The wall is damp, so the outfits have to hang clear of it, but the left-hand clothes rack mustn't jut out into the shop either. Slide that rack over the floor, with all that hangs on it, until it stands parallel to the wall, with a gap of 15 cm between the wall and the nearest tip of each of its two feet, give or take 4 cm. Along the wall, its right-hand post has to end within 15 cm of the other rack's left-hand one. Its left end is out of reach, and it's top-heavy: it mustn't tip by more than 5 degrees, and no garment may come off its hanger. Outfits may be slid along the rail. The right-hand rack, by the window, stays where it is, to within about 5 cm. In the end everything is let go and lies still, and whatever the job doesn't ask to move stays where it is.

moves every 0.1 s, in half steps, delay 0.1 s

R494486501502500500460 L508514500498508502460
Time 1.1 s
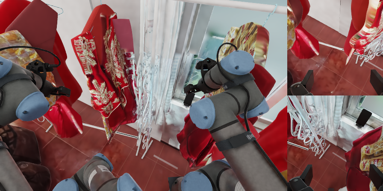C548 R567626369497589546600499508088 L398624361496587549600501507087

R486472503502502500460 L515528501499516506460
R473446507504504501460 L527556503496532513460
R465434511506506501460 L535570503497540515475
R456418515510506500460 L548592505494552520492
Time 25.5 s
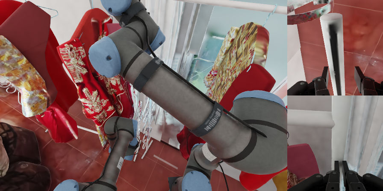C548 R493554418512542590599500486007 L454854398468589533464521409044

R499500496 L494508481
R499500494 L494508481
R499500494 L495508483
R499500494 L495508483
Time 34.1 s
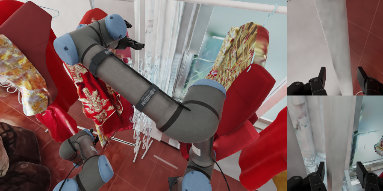C548 R497586424564541565571500430053 L350854435476553581465573441052

L499494504
L499494504
R500500498 L499494504
L499494504
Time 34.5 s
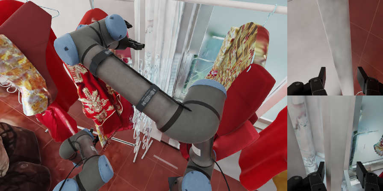C548 R497587424564541565571500430053 L350854435476554581465573441052

R502500498 L499494504
L497494505
L497494505
L499494504
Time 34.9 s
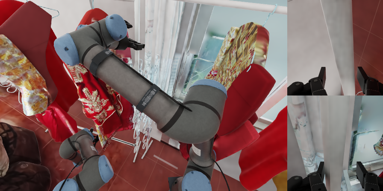C548 R497587424564541565571500430053 L350853435476554581465573441052

R502500498 L499494504
L499496504
L497494505
L497494505
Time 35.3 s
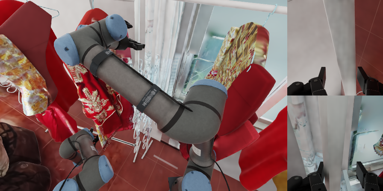C548 R497587423564541565571500430053 L350853436476553581465573441052

L498496502
L498496502
L501496504
L501496504
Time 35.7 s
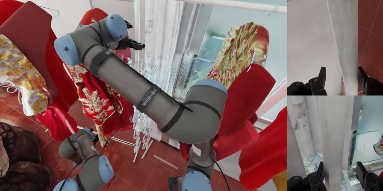C548 R497587423564541565571500430053 L350852436476553581465573441052

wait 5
R502500500 L498498502
L498496502
R502500498 L498496502
L498496502
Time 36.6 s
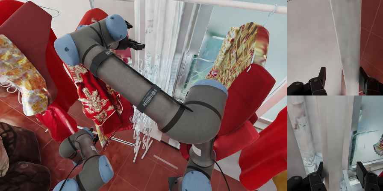C548 R497587423564541565571500430053 L350852436476554581466573441052

L499496504
L499494504
R502500498 L499494504
R504500497 L499492506
R504500497 L499492506
R504500497 L499492506
R504500497 L499490506
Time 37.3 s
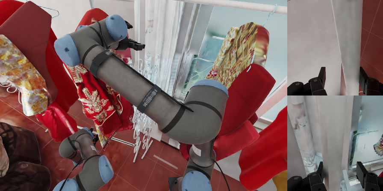C548 R497587423564541565572500430053 L350852436476554581466573441053

R504500497 L499490506
L499490506
L500490508
L500490508
L499490506
L499490506
L499490506
L499490506
L499490506
L499490506
L500490508
L500490508
L499490506
L500490508
R504500497 L500490508
R504500497 L500490508
R504500497 L500490510
R504500497 L500490510
R504500497 L500490510
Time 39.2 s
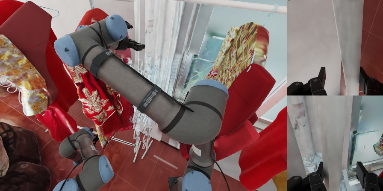C548 R497587423564541565572500430053 L350852437476554580466573440053

R504500497 L500490510
R503500495 L498490511
R503500495 L498490509
R503500495 L498490509
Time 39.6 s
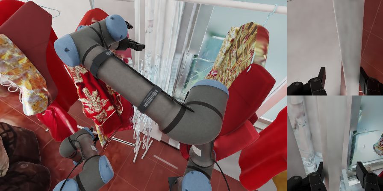C548 R498587422564541565571500430053 L351852438476554581466573441053

R504498497 L497488507
R504498497500502500500 L498490509502502502500
R504498497 L498490509
R504498497 L498490511
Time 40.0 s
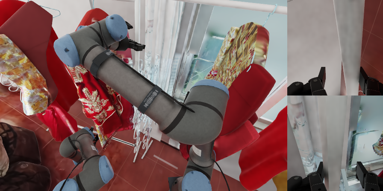C548 R498587422564541565571500430053 L351852438477554581466573441053

L498490509
R500500500 L500500500500500500500
hold
L498502490
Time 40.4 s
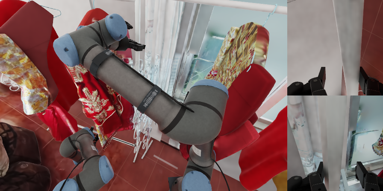C548 R498587422564541565571500430053 L351852438477554581465573441052

L498502490
L498502490
L501504496
L501504496
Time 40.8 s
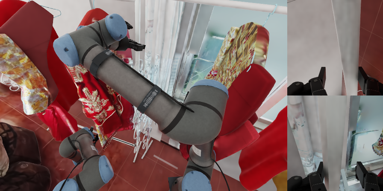C548 R498587422564541565571500430053 L351851438477554581465573442052

L501504496
L501506496
L501504496
L502504498
L502504498
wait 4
L502502502502502500500
L505502505
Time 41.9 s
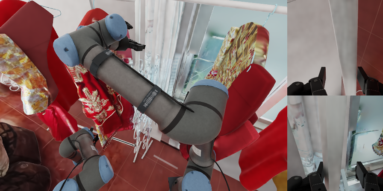C548 R498587422564541565571500430053 L351852437477554581465573441052

L505502505
L503500504
L500498502
hold
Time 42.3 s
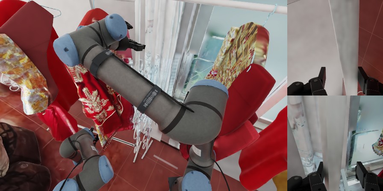C548 R498587421564540565571501430053 L352852438478554582465574442052

R502500498
L499496504
L499494504
L499496504
L498496502
L498496502
L500496502
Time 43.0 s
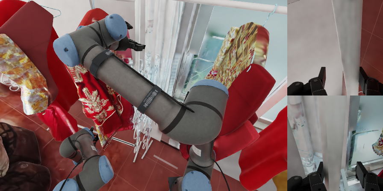C548 R498587421564540565571501430053 L352852439478554581465573442053

L500496502
L501496504
L499496504
L501496504
R502500498 L501496504
L501496504
L501496506
R502500498 L501496506
R501500496 L501496506
R501500496 L501496506
R501500496 L501496506502502502500
L501496506
R504500497 L501496504
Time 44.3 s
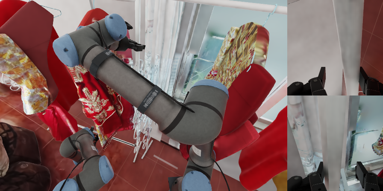C548 R498587421564540565571500429053 L352852439478553582465574442053

L499496504
L499496504
L499496504
L499496504
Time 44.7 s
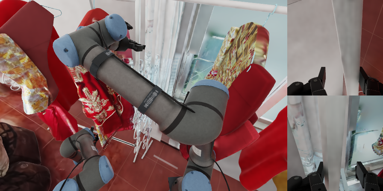C548 R498587421564540565571501430053 L352852439478553582465574442053

L499496504
L501496506
R504498497500502500500 L501496504
L501496506
L499496504
L499496504
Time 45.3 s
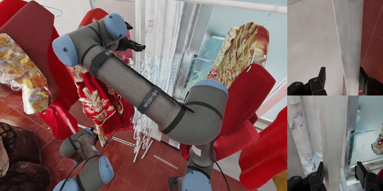C548 R498587421565540565570500429053 L352852440478553582465574442053

L499496504
L499496504500502502500
L499496504
L499496504
L499496504
L499496506
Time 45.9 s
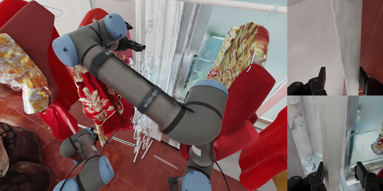C548 R498587421565540565570500429053 L352852440478553582464573442053

L499494506
R502500500500502500500 L499494506
L499494504
R502500500 L499494506
R502500500 L499494506
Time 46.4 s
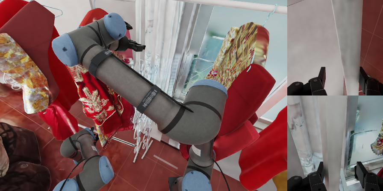C548 R498587420565540564570501429053 L352852440478554582464573442053

R504500499 L501494506
L501494506
L501494506502502500500
L501494506
L502494508
L499494506
R504500497 L500496508
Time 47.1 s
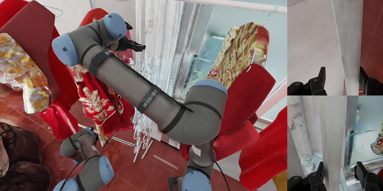C548 R498587420565540564570501429053 L353852441479554582464574443053

L501496506
L501496506
R502498500498502500500 L499494504
L499494504
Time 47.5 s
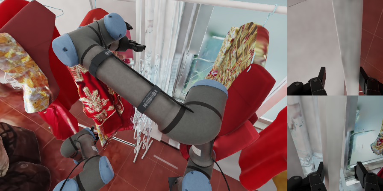C548 R498587420565540564570501429053 L353852441479553582464574443053

R502498500 L499494504
L499496504
R504500499 L501496506
L501496506
L501496506500502500500
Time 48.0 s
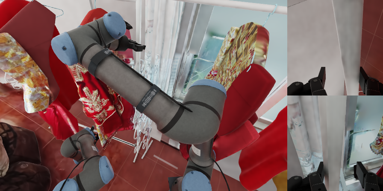C548 R498587420566541564570500428053 L353852441479553582464574443053

L501496504
L501496504
L501496506
R504500499500502500500 L501496506
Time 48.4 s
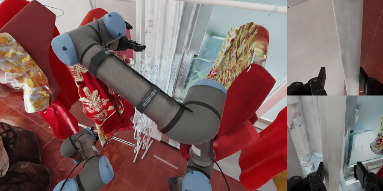C548 R498587420566541564570500428053 L353852442479554582464574443053

L501496506
L501494506
L499494504
R502500500 L499494506
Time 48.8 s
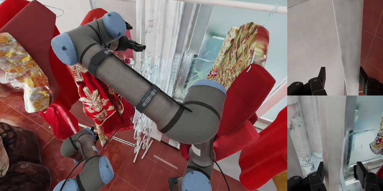C548 R498587420566541563569500428053 L353852442480554582464573443053

L499494506
R504500499 L499494506502502502500
R502500500 L499496506
L499494506
R502500500 L499494506
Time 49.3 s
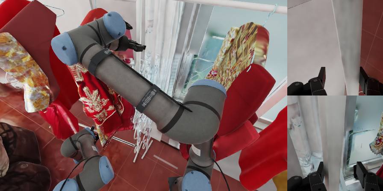C548 R499587420566541563569500428053 L353852442480553582463574443053

R502500500 L499494504
R504500499 L499496506
R504500499 L499494506
R504500499500502500500 L499494506
R502498500 L498494502
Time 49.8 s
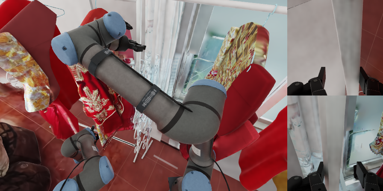C548 R499587420566541563569501428053 L353852443480553582463574443053

R502498500 L498494502
L498496502
L498496502
L498496502
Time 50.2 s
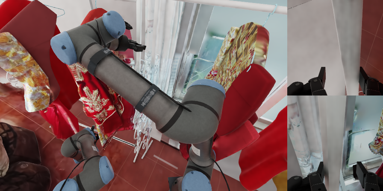C548 R499587420566540563569500427053 L354852443480553582463574443053

L498496502
L498496502
L498496502
L498496502
L498496502
L498496502
L498496502
L498496502
L499496504
R502500500 L499496504
L499496504
L499496504
L499496504
L499496506500502500500
L499496506
R502500500 L499496506
R504500499 L501494506
R504500497 L501494506
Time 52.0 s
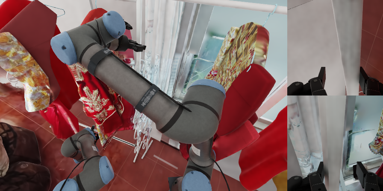C548 R499587420566540563569501427053 L354852443481554582463574443053

R504500497500502500500 L501494506
L499494506
L499494506
L497494507
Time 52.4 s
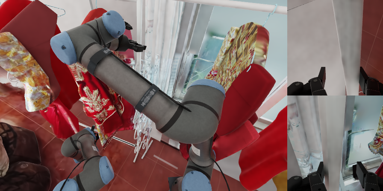C548 R499587420567540562568501427053 L354852444481554582463574443053

L497494507
L497494507
L499494506502502502500
L499494504
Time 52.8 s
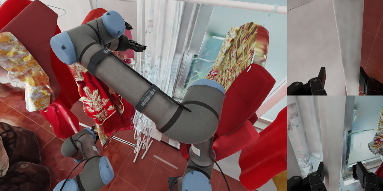C548 R499587420567540562568501427053 L354852444481554582463574443053

L499494506
L499494504
L499494506
R502500500500502500500 L499494506
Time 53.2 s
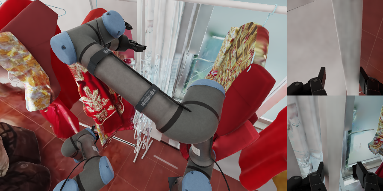C548 R499587420567540562568501427053 L354852444482553583462574444053

L499494506
L499494506
L499494504
L499494506
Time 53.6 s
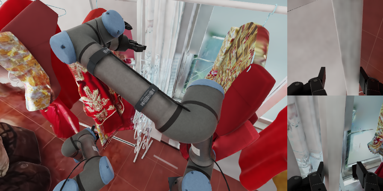C548 R499587419567540562567501426053 L355852445482553582462574444053

L499494506
R502500500 L499494506
L499494506
L499494506500502502500
L499494506
L499494506
L499494506
R502498500500502500500 L499494506
L500494508
R502500500 L500494508
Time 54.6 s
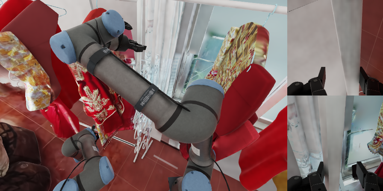C548 R499587419568540561567500426053 L355852445482554582462573444053

R502500500 L500494508
L499494506
L499494506
L499494506502502500500
L499494506
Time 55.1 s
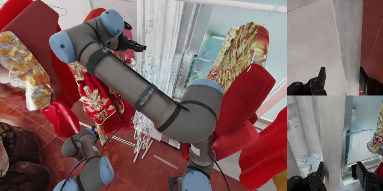C548 R499587419568540561567501426053 L355852445482554582462573444053

R502500500 L499494506
R502500500 L499494506
R504500499500502500500 L499494506
L499494506
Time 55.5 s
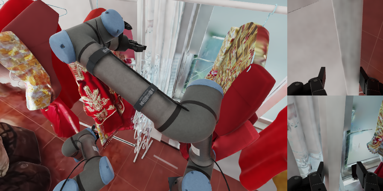C548 R499587419568540561567501426053 L355852446483554583462574444053

L499494506
L499494504
R502500500 L499494506
L499494506
L499494506
L499494504502502502500
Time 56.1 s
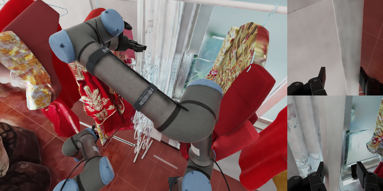C548 R500587419568540561566501425053 L355852446483554583462574444053

L499494504
R502500500 L499494506
L499494506
L499494506
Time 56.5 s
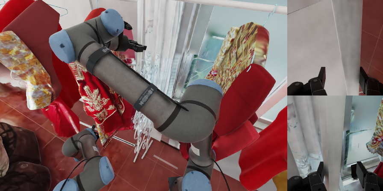C548 R500587419568540561566501425053 L355852447483553583461574445053

R500500500 L500500500
hold
L500500498
L496500489
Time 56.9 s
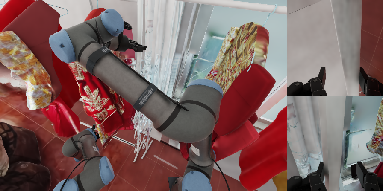C548 R500587419568540561566501425053 L355852447483553583461574445053

L496502489
L492504481
L495508487
L497508486
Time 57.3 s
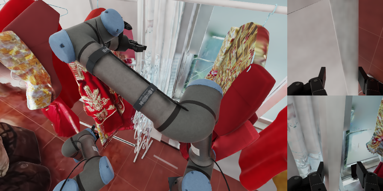C548 R500587419568540561566501425053 L354852445483552584460574446052

L499506496
L499506496
L499506496
L501508494
L501506496
L501506496
L502504498
hold
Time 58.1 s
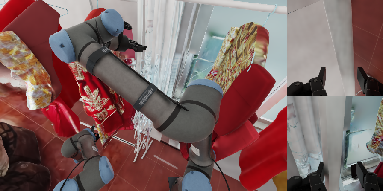C548 R500587419568540561566501425053 L354852444483553583461574445052

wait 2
L500500502
L501500504
L502500508
L503500507498500498500
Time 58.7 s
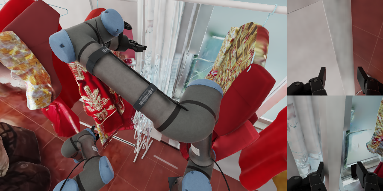C548 R500587419568540561566501425053 L354852445483553583461574445052

L504500509
R500500498 L504498509
L500494510
L499496504
